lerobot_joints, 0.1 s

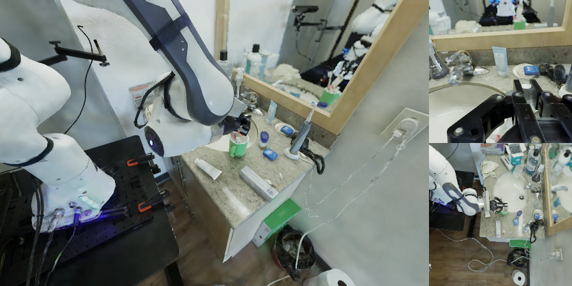R joints -34 1 13 -152 136 127 24, 545 -92 188, 93 24 -28, 21 -97 -12, 17. Camera 209 -441 518, 37 61 -70, 86 -50 1
{"j1.pos": -34.3, "j2.pos": 1.0, "j3.pos": 12.6, "j4.pos": -152.3, "j5.pos": 135.8, "j6.pos": 126.9, "j7.pos": 24.2, "grip.pos": 19}

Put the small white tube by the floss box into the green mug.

{"j1.pos": -34.5, "j2.pos": 10.3, "j3.pos": 12.3, "j4.pos": -149.4, "j5.pos": 138.5, "j6.pos": 122.2, "j7.pos": 16.8, "grip.pos": 0}
